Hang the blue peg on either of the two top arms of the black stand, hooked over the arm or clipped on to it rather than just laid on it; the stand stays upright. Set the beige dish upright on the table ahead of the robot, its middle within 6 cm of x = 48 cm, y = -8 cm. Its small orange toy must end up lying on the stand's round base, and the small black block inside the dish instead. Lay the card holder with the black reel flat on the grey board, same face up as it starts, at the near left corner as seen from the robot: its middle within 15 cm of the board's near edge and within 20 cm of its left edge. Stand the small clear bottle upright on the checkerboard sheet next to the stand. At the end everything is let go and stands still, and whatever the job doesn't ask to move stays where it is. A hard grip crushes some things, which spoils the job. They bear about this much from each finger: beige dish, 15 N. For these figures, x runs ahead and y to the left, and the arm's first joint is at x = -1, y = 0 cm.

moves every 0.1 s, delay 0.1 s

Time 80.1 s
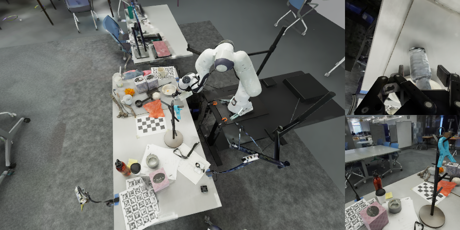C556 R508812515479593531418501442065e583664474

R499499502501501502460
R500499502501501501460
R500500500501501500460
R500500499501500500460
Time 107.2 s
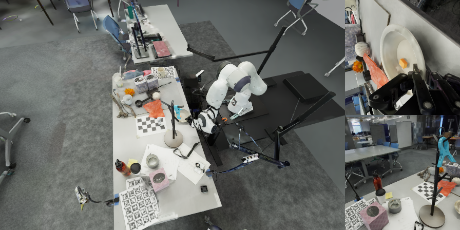C556 R530821449445557561538582457012e590669432

R502499501
R502499501
R501498501
hold
hold
hold
hold
R500498499
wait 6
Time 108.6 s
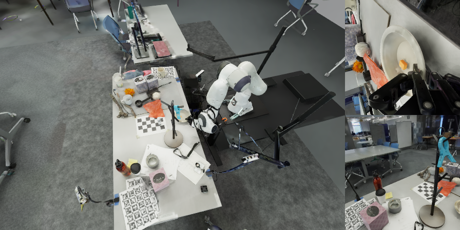C556 R530820450445557561538582457012e590669432

hold
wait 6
R500499501500500499511
R500498501500500499511
R500498501500500499509
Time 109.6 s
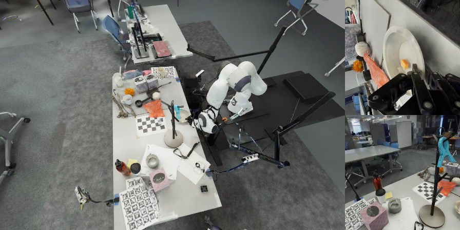C556 R530820449445557561538582457019e590669432

hold
R510488489
R520478478
R517471478496502496500
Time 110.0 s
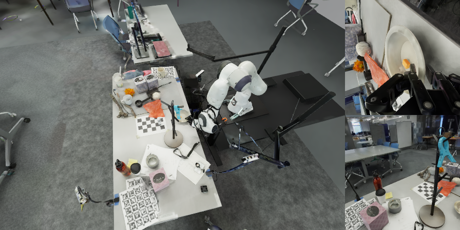C556 R531819448445557561538582457024e591667432

R510466483492504493500
R497467497487506489500
R488471508483508485500
R481476518480509483500
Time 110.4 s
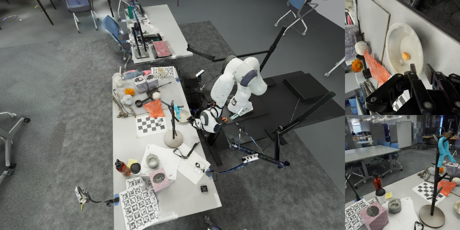C556 R533811442450565557540576449024e597660436

R478479522479510483500
R480484521478509484516
R483488518478508485516
R487493515477507490513
